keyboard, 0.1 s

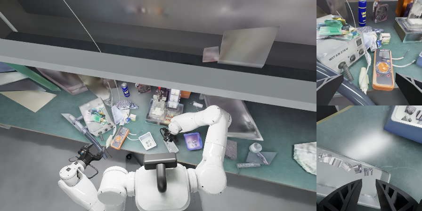R 47 1224 375, -24 97 -11, -73 -10 68, 21. L -439 1061 274, 24 58 78, 96 -1 -29, 90. Camera 1273, -2 87 49, 100 2 0

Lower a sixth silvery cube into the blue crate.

R> a2 f7 x1
